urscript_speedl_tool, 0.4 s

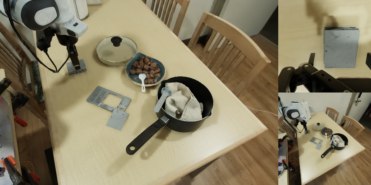R -262 540 584, 0 100 1, -38 -1 92, 87. Camera 586, 3 79 61, 100 -4 0

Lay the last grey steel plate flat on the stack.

speedl(in_tool([-0.054, -0.229, -0.039, -0.02, -0.06, -0.57]), a=5)
rq_move(0)
